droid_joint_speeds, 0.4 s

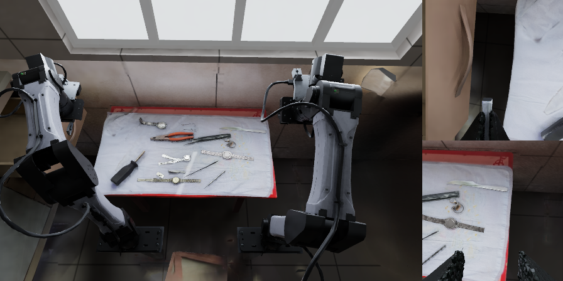R joints -10 78 96 -79 -9 -8, 298 -252 313, 51 8 -86, 3 -100 -7, 43. L joints 27 100 101 -72 -6 24, 339 425 224, 24 24 -94, 8 -97 -23, 6. Camera -117 -25 856, 51 -1 -86, 0 -100 1

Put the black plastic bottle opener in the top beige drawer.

[-0.05, 0.01, 0.02, -0.01, -0.01, -0.06, 0.54, 0.36, 0.49, 0.37, 0.43, -0.28, 0.37, 1.00]
